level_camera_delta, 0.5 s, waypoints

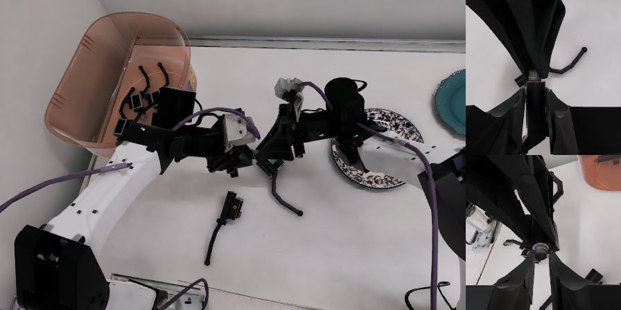R -57 702 331, -99 9 -7, -3 39 92, 14. L -89 702 325, 80 58 12, 10 6 -99, 22. Camera 876, -15 90 42, 99 16 0

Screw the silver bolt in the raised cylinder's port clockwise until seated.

R497506494367511489486 L501501499501501500478
